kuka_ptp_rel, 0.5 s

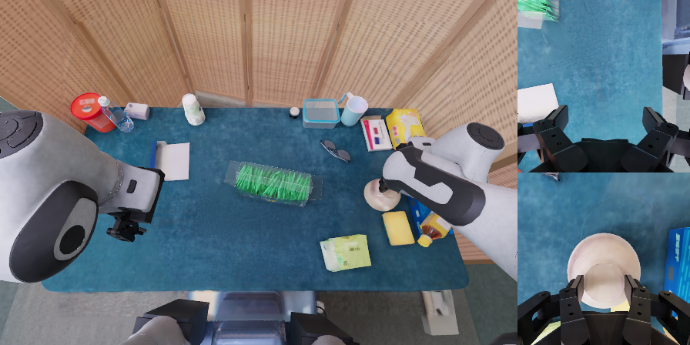R joints -17 13 -1 -128 1 141 -69, 515 -417 120, 0 1 -100, 10 -100 -1, 46. L joints -1 -39 1 -153 0 112 46, 333 249 301, -1 0 -100, -100 2 1, 85. Camera 242 -10 829, 37 3 -93, 10 -99 1

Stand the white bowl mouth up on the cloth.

R: PTP_REL {A1 -0.25, A2 -0.20, A3 0.22, A4 -0.14, A5 0.09, A6 0.00, A7 -0.25}
R: GRIP(6.4)
L: PTP_REL {A1 -0.32, A2 -0.19, A3 0.48, A4 -0.23, A5 -0.60, A6 0.53, A7 0.69}
L: GRIP(45.0)
